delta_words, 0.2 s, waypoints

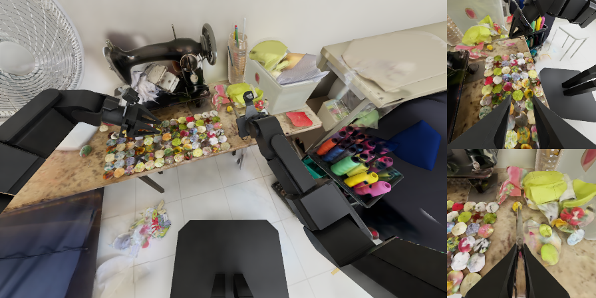R 73 453 382, -25 67 70, 94 1 33, 12. L -215 380 301, 79 61 9, 11 0 -99, 36. Base. Camera 500, 0 87 50, 100 0 0

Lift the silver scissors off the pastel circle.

R left 3 up 2 near 1 ccw 2 close 12 L right 0 tipaway 0 open 1 B500500500
